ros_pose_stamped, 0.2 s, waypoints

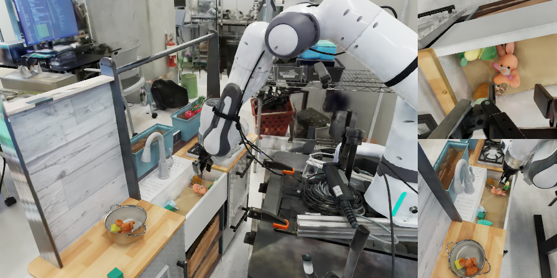R 612 -186 25, 17 -15 -97, 37 92 -8, 49. Camera 256 766 715, 30 -83 -47, -94 -33 0
pose: {position: {x: 0.6122, y: -0.1861, z: 0.0251}, orientation: {x: 0.184, y: 0.976, z: -0.060, w: 0.097}}
gripper: {position: 0.0493}

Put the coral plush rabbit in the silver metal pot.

pose: {position: {x: 0.6144, y: -0.1853, z: 0.0181}, orientation: {x: 0.181, y: 0.977, z: -0.063, w: 0.096}}
gripper: {position: 0.0491}
